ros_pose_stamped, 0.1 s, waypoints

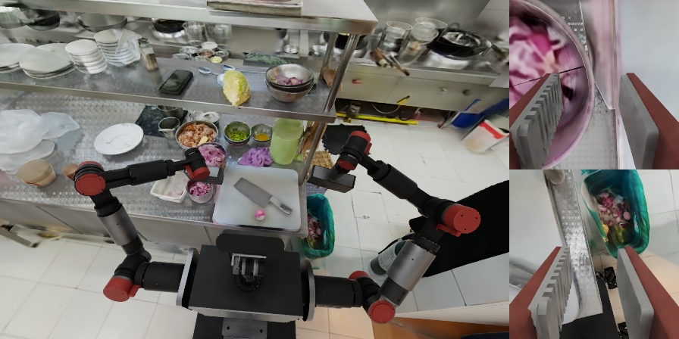R 363 -267 224, 36 -9 -93, -25 -97 -1, 23. L 409 210 115, 26 -2 -97, -9 -100 0, 30. Camera -120 -6 920, 62 2 -79, 7 -100 3
right_pose: {position: {x: 0.3634, y: -0.2672, z: 0.2245}, orientation: {x: 0.974, y: -0.125, z: 0.187, w: 0.021}}
right_gripper: {position: 0.0230}
left_pose: {position: {x: 0.4088, y: 0.2096, z: 0.1147}, orientation: {x: 0.990, y: -0.045, z: 0.130, w: 0.005}}
left_gripper: {position: 0.0295}

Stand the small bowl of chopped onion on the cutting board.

right_pose: {position: {x: 0.3647, y: -0.2693, z: 0.2228}, orientation: {x: 0.975, y: -0.121, z: 0.186, w: 0.021}}
right_gripper: {position: 0.0222}
left_pose: {position: {x: 0.4093, y: 0.2077, z: 0.0969}, orientation: {x: 0.990, y: -0.045, z: 0.132, w: 0.006}}
left_gripper: {position: 0.0283}
